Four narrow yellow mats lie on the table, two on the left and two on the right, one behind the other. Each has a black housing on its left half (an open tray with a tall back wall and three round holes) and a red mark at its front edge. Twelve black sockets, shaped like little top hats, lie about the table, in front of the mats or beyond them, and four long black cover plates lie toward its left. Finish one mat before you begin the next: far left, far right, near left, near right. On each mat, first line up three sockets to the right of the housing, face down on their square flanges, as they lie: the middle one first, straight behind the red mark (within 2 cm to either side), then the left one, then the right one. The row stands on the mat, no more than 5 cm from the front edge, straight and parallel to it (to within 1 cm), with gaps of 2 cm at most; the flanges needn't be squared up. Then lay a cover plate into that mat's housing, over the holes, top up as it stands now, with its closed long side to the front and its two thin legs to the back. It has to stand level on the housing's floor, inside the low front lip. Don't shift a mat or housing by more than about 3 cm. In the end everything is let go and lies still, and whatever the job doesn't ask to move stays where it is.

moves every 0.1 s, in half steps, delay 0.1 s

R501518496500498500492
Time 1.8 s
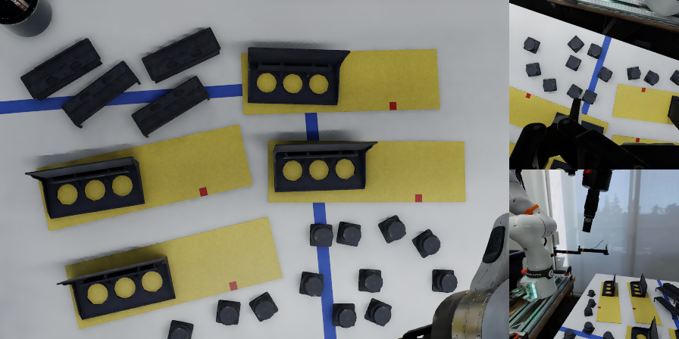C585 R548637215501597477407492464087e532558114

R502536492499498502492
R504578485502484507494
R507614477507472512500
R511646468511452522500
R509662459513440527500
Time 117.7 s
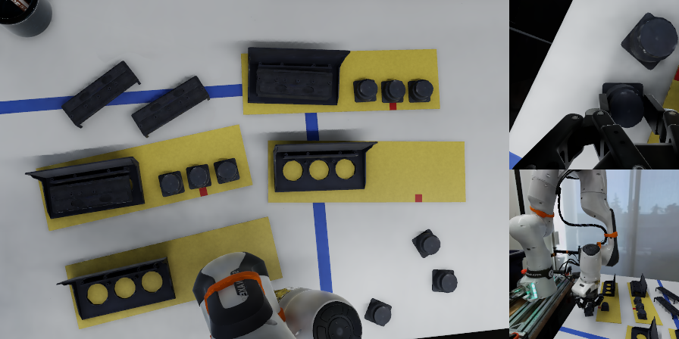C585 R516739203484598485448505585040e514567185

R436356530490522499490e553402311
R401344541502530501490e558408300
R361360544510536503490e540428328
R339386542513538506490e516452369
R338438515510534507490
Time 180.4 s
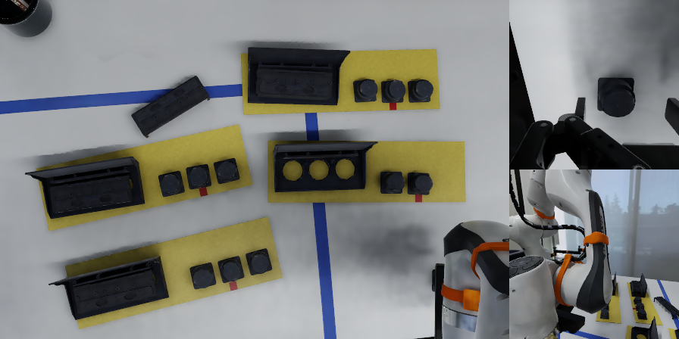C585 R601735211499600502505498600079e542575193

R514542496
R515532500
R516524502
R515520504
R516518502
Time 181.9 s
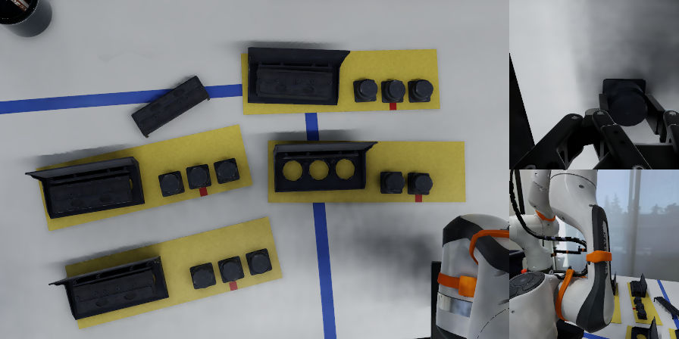C585 R603741211500600500505500600040e545580198

R498496501
R498496501
R498496501
R498496501
R499482512
R500466523
R507454564500498500490
R509446602501496502490
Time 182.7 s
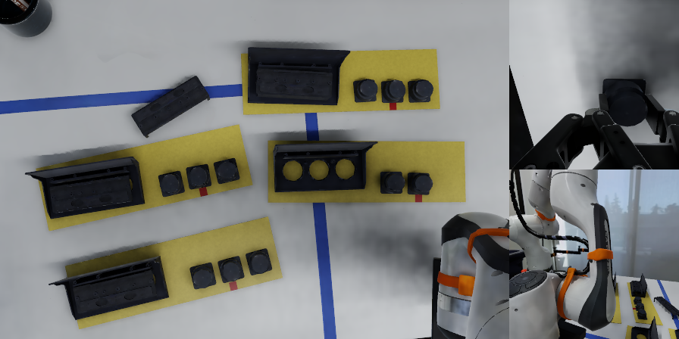C585 R604738214502600500506500600040e543580198

R510452640501494504490
R516462658499494504490
R519480661497494503490
R525496656496494501490
R522524629492494500490
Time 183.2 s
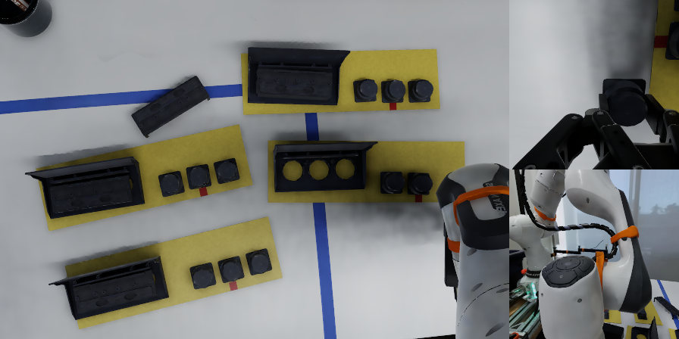C585 R605729244500600504503496600040e537581201

R515544602490496499490
R507556562489498501490
R498560535489498501490
R497552512491498502490
R495540503493498502490
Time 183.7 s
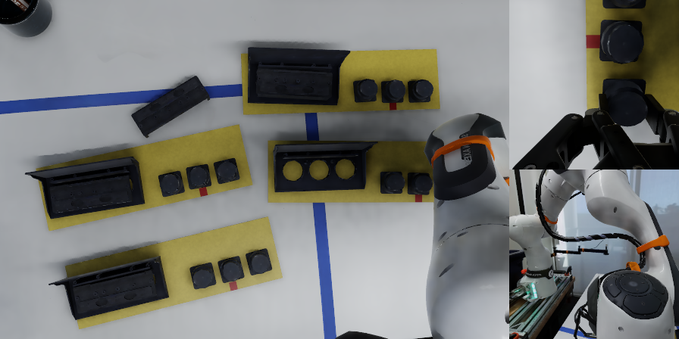C585 R606735259501600502502498600040e535589208

R498526499
R501516498
R502510499
R501508496
R501508496
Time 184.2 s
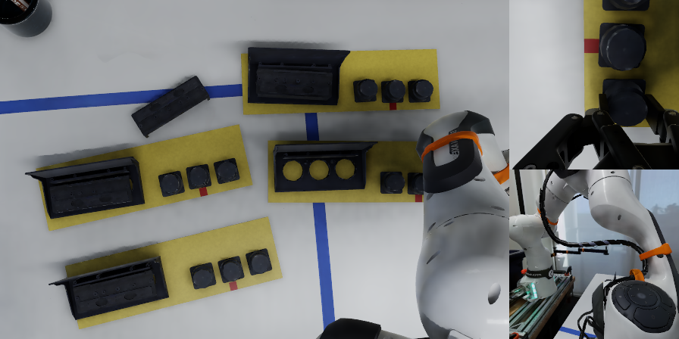C585 R605737259501600501501499600040e535592210

R501510496
R501508496
R501508496
R502504499
hold
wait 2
